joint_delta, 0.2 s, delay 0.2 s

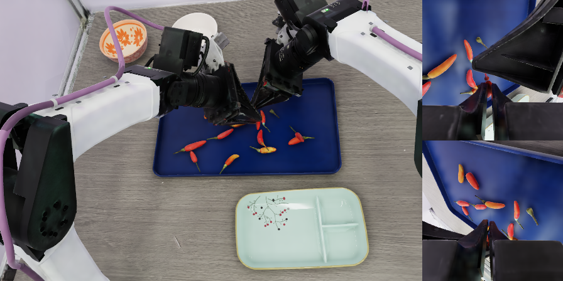R joints 32 146 129 -47 -30 42, 417 85 58, 6 63 -77, -2 -77 -64, 3. L joints -16 108 67 -14 29 -34, 380 89 67, 35 -60 -72, 1 -76 65, 7. Camera 0 0 704, 44 22 -87, 10 -97 -20

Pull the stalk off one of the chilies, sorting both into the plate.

R472386335524510463497 L469380405441461506497
